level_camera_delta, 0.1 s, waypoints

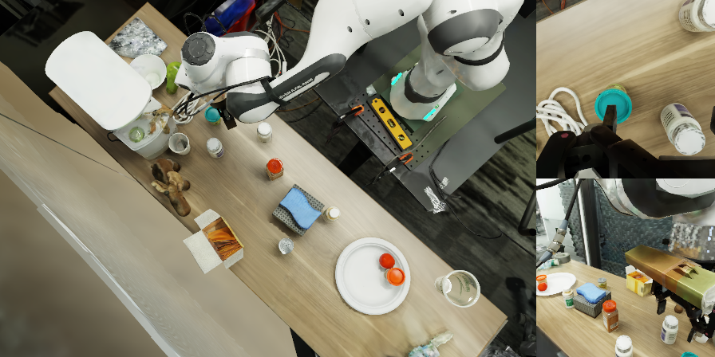R -119 1006 386, 4 100 2, 41 0 -91, 75. Camera 1165, 0 98 19, 100 0 0

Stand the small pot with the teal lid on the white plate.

R458534521499502502501
